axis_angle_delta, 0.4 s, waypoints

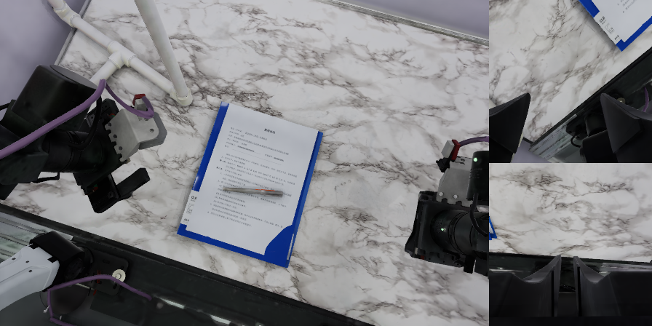R 219 -285 161, 16 1 -99, 12 -99 1, 18. L 191 232 176, 27 -30 -92, -71 -70 2, 90. Camera 129 -11 748, 23 7 -97, 29 -96 0

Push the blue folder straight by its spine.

right position: 0.0 0.0 0.0; rotation: 0.28 0.56 -0.78 0.7; gripper: 1.8
left position: 0.1 0.4 0.3; rotation: 0.15 -0.60 0.79 1.7; gripper: 9.1
